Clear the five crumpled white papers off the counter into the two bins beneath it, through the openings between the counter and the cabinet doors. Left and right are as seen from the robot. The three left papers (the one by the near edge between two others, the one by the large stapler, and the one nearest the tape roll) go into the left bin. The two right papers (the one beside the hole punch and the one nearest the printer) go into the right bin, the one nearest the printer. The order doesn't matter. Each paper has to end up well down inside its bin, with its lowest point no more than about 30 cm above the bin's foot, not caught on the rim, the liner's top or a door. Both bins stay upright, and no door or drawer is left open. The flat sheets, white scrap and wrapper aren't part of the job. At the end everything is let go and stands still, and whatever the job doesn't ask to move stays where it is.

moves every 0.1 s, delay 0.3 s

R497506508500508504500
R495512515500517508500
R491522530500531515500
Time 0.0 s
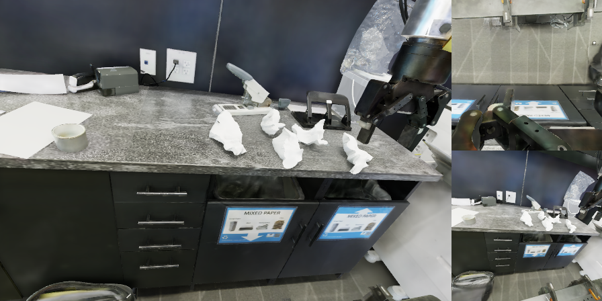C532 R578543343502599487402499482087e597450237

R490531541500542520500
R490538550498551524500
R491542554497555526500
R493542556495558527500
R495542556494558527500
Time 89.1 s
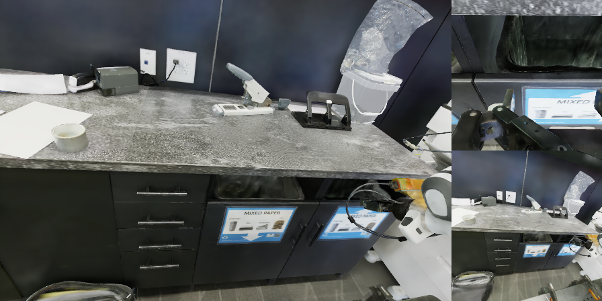C532 R655630408487559580599499516087e622488324

hold
hold
hold
hold
hold
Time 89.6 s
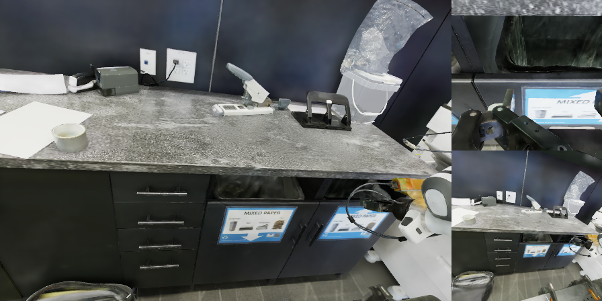C532 R655630408487559580599499516087e622488324

done
